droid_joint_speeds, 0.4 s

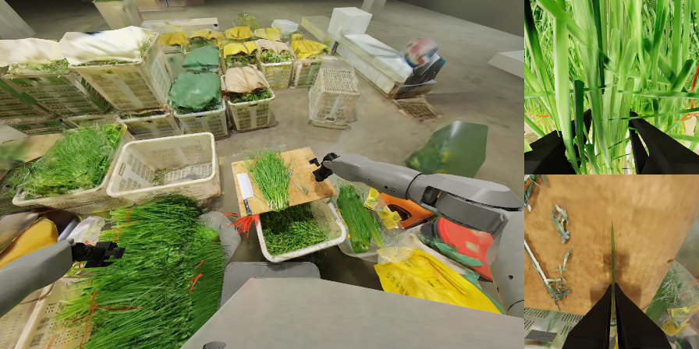R joints -62 -44 97 69 -82 -54 -4, 625 -291 389, 8 2 -100, 46 -89 2, 5. L joints -24 79 -29 -63 -7 -20 34, 211 785 336, -1 -1 -100, -100 -6 1, 53. Torso joints -606. Base. Camera 162 59 1176, 54 -1 -84, 0 -100 1

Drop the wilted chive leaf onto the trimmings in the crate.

[-0.01, -0.01, -0.01, 0.03, -0.02, -0.02, -0.01, 1.00, 0.00, 0.00, 0.00, 0.00, 0.00, 0.00, 0.00, 0.53, 0.000, 0.000, 0.000, 0.000]
